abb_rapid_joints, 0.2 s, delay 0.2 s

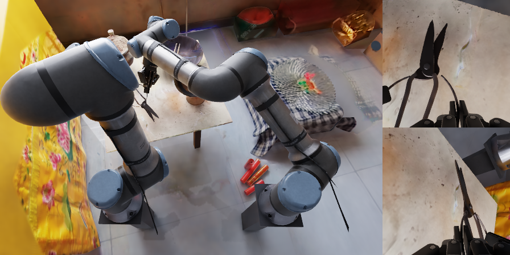R joints -45 -153 -33 -115 131 157, 496 252 88, -75 18 -64, -49 49 72, 8. L joints -56 -98 -120 -72 71 -188, 434 333 75, -8 -45 -89, -72 65 -26, 8. Camera -182 25 918, 50 1 -87, 2 -100 -1
T_ROB_R: MoveAbsJ [-45.1,-153.3,-33.4,-115.4,131.0,157.4], vmax, fine, tool0;
T_ROB_R: g_MoveTo 8.3;
T_ROB_L: MoveAbsJ [-55.8,-97.7,-120.1,-71.8,71.0,-188.0], vmax, fine, tool0;
T_ROB_L: g_MoveTo 8.2;

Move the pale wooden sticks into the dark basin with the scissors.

T_ROB_R: MoveAbsJ [-45.0,-155.5,-32.1,-116.3,131.3,156.8], vmax, fine, tool0;
T_ROB_R: g_MoveTo 21.5;
T_ROB_L: MoveAbsJ [-55.5,-100.3,-120.5,-70.2,71.3,-188.0], vmax, fine, tool0;
T_ROB_L: g_MoveTo 0.0;
